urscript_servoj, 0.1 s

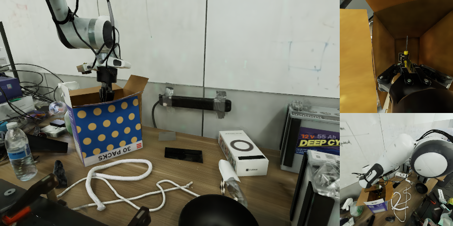R joints 25 46 2 -88 3 122 56, 561 307 174, -26 -1 -97, 51 85 -15, 14. Camera 5 -261 448, 83 42 -36, 45 -89 -3
servoj([0.4347, 0.8058, 0.0364, -1.5417, 0.0545, 2.1249, 0.9853])
rq_move(211)

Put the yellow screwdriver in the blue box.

servoj([0.4333, 0.8894, 0.0387, -1.5139, 0.0538, 2.2039, 0.9698])
rq_move(254)
